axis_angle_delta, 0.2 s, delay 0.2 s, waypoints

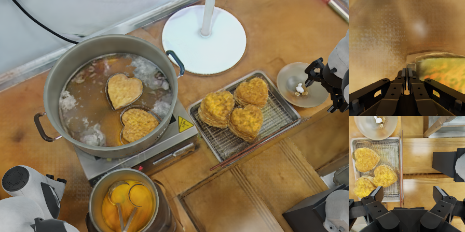R 322 -372 426, -4 -1 -100, -100 1 4, 85. L 570 471 63, 7 8 -99, -76 65 0, 3. Camera 196 171 1182, 34 -20 -92, -51 -86 0

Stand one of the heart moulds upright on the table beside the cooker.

right position: 0.0 0.0 0.0
left position: 0.0 0.0 0.0; rotation: -0.56 0.45 -0.69 0.3; gripper: 0.2
